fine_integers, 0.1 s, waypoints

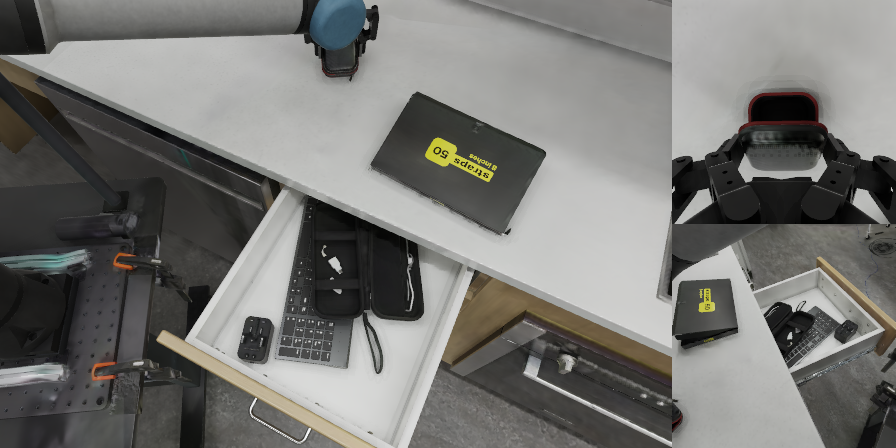R 595 443 53, 0 11 -99, 100 -2 0, 69. Camera 531 -243 653, 4 45 -89, 100 -8 0
59480,44252,5298,-21816,-21460,-1230,6922

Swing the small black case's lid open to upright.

59414,44425,5468,-22035,-21682,-807,6000
